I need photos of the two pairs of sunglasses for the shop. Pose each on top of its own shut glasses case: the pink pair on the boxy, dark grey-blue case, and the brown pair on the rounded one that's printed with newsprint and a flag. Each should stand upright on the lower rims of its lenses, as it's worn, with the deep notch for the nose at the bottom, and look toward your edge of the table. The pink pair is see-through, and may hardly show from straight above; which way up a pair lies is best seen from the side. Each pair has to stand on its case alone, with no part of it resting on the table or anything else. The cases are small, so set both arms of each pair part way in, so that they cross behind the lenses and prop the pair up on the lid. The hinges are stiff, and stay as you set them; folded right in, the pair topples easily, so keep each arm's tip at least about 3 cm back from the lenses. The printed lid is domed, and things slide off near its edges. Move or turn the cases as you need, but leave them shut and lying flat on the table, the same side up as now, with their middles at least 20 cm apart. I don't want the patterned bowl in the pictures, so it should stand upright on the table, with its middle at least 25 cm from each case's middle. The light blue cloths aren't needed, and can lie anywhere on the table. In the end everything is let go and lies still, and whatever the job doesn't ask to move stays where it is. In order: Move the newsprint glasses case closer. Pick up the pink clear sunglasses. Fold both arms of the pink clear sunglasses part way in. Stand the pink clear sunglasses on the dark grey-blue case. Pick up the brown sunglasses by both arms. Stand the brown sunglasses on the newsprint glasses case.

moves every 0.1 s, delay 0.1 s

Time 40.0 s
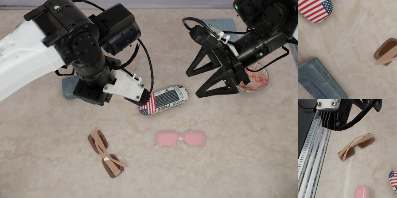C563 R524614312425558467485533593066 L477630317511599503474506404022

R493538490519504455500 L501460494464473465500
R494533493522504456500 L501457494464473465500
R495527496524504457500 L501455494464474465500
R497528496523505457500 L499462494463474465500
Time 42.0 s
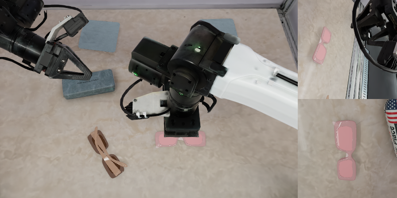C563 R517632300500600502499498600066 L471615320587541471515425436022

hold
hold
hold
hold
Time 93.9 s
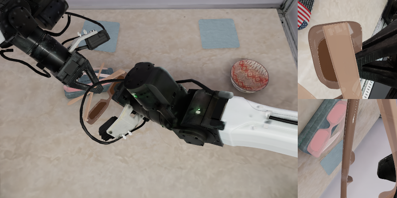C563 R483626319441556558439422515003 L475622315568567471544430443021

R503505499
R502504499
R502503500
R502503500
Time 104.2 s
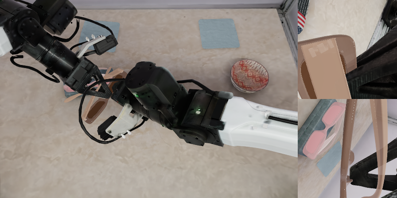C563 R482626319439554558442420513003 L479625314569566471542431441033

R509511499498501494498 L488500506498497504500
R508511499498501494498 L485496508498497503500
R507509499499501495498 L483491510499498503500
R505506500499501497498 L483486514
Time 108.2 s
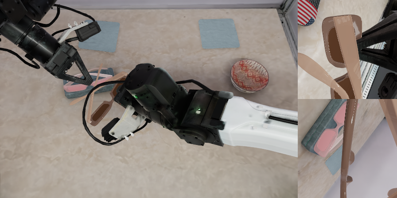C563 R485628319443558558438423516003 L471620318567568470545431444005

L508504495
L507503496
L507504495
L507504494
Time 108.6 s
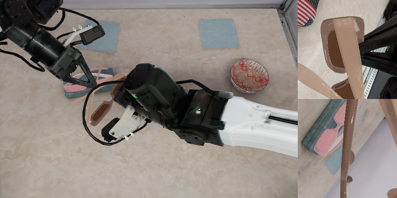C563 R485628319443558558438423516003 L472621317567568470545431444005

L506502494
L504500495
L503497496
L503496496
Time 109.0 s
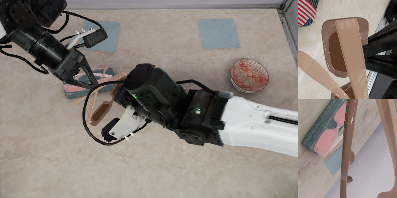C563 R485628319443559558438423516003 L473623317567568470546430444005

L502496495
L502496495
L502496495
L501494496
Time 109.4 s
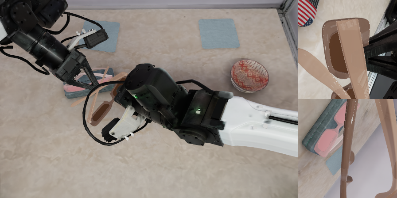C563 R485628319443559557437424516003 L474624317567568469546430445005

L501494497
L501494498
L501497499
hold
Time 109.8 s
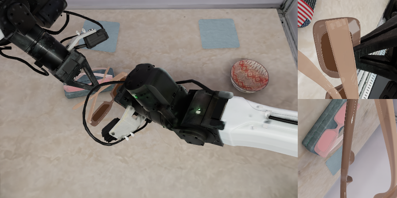C563 R485628319443559557437424516003 L474621315567568471545431443005

L499502502
L499502502
L499502502
L499502502
L499502502
L499502502
L500502501
L500502501
L501502501
L485494508500497500500
L470485514501495501500
L448486525504487503500
L434487530507482504500
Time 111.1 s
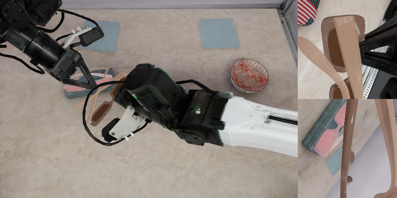C563 R485628319443559557437424516003 L468620319568568474549431447005

L428494529509479506500
L426497526511478508500
L439499523512481508500
L450501521511484508500
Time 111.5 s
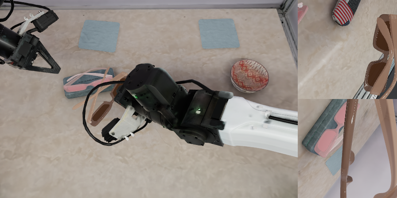C563 R485628319443559557437424516003 L446619328569572494563435458005

R507502502496505499498 L470502514508490507500
R515505504492510499498 L483502508505495506500
R528509506484519498498 L492500504504498505500
R539511510477527498498 L494499501503499504500
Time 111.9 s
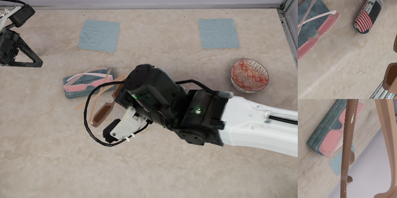C563 R487631318446563556437426522003 L440620331567574502568439460005

R549511513473533497498 L494499501503499504500
R555516513470537496498 L495499501503499503500
R558524510467538494498 L495498501503499503500
R559530506465538493498 L496497500503499502500
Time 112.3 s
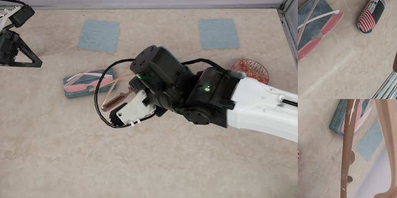C563 R499630325463576553448435556003 L439620331566575503570441459005

R559533502464537493498 L497498500
R558531498464536493498
R549526494468531494498
R540521491473526495498 L500503500
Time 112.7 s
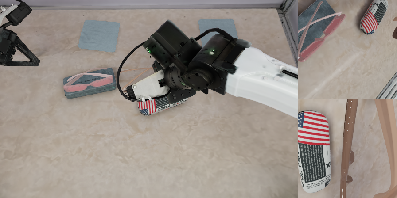C563 R514636330483591538471458586003 L439619331565576505571443458005

R526516487480517496498 L500502500
R516511486486511497498
R507507488491506498498
R504505491494504499498
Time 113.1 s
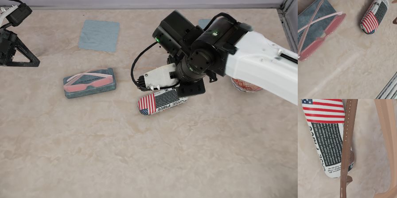C563 R520639329490595528482471594003 L438619331564576505571443459005

R503504493495503499498
R502504494496502499498
R502504495496502498498
R501503496498501499498
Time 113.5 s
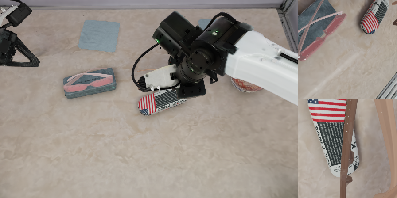C563 R521640328491596525483473595003 L438619331564576505571443459005

R501502498
hold
hold
hold
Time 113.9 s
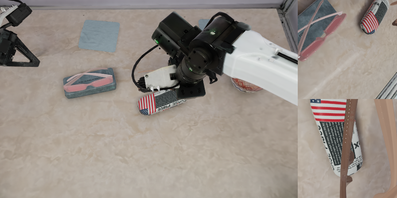C563 R521640328492597524484475595003 L438619331564576505571443459005

R500506499
R500512499
R499524500
R497531502
R495525504
R493522505502499503498
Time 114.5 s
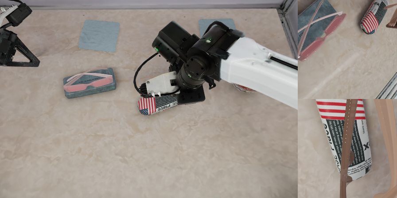C563 R522648327494597522484477596003 L438619331564576505571443459005

R492521506502499503498
R493523505
R495521504
R496519504
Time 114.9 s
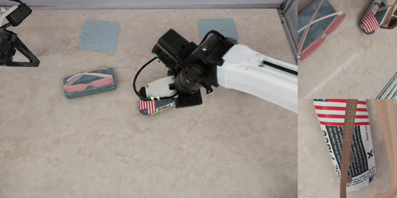C563 R521652327492597523484476596003 L438619331564576505571443459005

R496516504
R497516503
R497513503
R498514502
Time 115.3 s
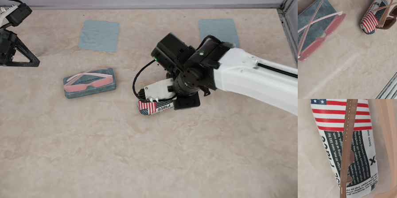C563 R521655328492597524484475596003 L438619331564576505571443459005

R498514502
R499515502
R499513501
R499510502
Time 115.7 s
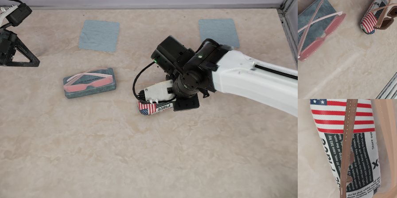C563 R521657328491597524484475596003 L438619331564576505571443459005

R499508502
R499507501
R499508501
R500507501
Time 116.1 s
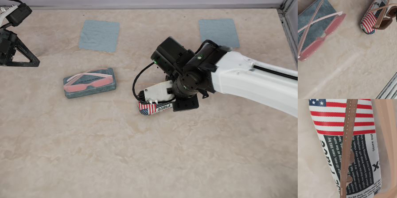C563 R520658328491597524484475595003 L438619331564576505571443459005

R500505501
hold
hold
hold
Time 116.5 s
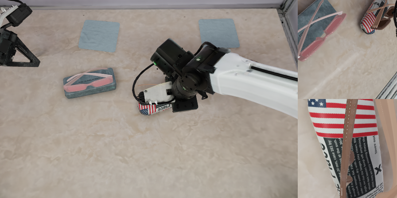C563 R520659328491597524484475595003 L438619331565576505571443459005

R500501500500499500519
R500500500500499500519
R500501499500499500516
hold
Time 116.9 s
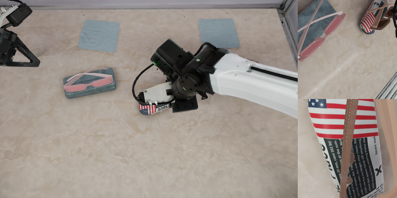C563 R520659328491597524484475595021 L439619331565576505571443459005

hold
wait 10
R501492498
R502485496
R503467493
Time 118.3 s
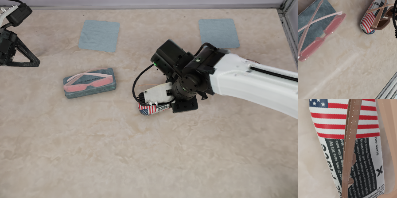C563 R520659328491597524483475595021 L439619331565576505571443459005

R504450491
R506427488
R509411484503500503500
R520409473502500502500
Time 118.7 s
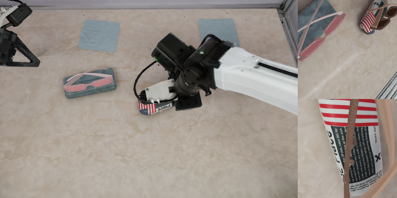C563 R522647326492597523483476596021 L439619331565576505571443459005

R529417463
R532436462
R530450466
R519467477
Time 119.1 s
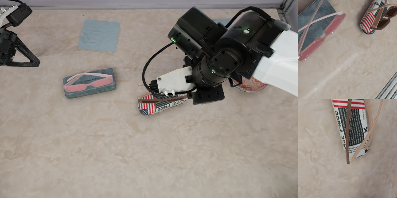C563 R529627318490597524482475595021 L439619331565576505571443459005

R511480486
R505486492
R502487495502502502500
R501487496502502502500
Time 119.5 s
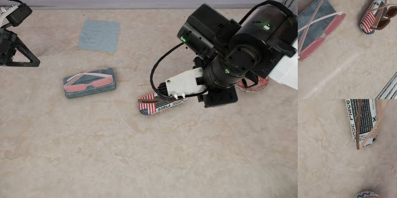C563 R532625316493597522481477596021 L439619331565576505571443459005

R500487497503502503500
R500487497503502502500
R500488499503501502500
R500492501
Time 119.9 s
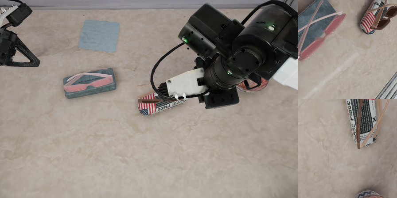C563 R531622314491597523483476595021 L439619331565576505571443459005

R501498502
R501502502
R501503501
R501503502
R501503501
R501503501
R501503501
R501503501
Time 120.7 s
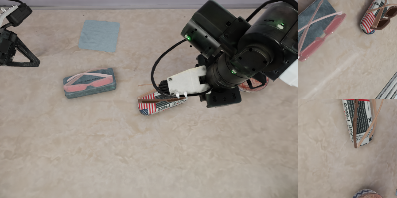C563 R532621314490597524483474595021 L439619331565576505571443459005

R500503501
R500503501
R500503501499500500540 L500500500500500500540
R500502501499500500540 L500500500500500500540
R500503500499500500525 L500500500500500500540
R499502500 L500500500500500500517
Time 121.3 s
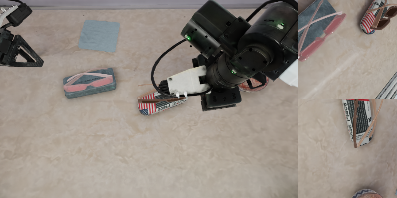C563 R532621314490597524483474595060 L439619331565576505571443459049

R499502500 L500500500500500500511
R500502500
R500502500
R500502500
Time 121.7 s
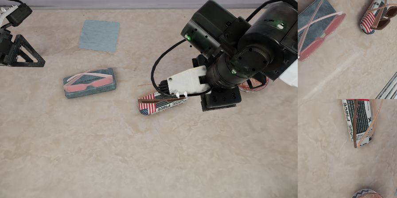C563 R532621314490597524483474595060 L439619331565576505571443459060

R500502500
R500502500
R500502500
R500502500
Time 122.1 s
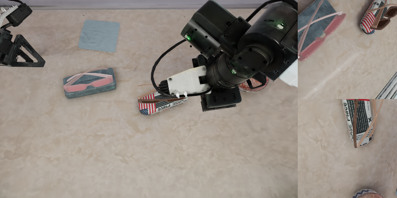C563 R532621314490597524483475595060 L439619331565576505571443459060

hold
hold
hold
hold
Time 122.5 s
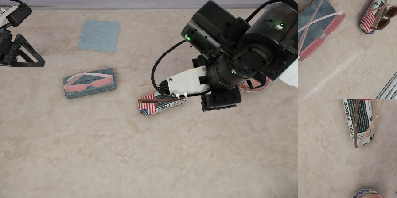C563 R532621314491597524483475595060 L439619331565576505571443459060

hold
hold
hold
hold
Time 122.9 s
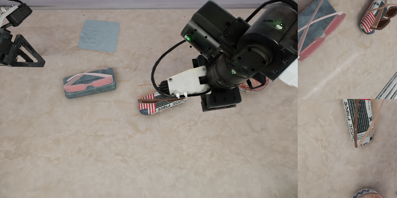C563 R532621314491597524483475595060 L439619331565576505571443459060

done
